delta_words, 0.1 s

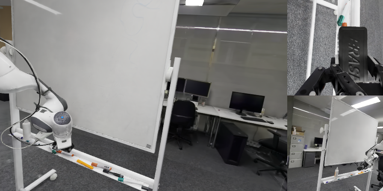R -441 551 800, -29 78 55, 24 -49 84, 51. Camera 685, 3 21 98, 99 -13 0

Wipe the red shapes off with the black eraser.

R down 52 away 61 tipright 1 close 40
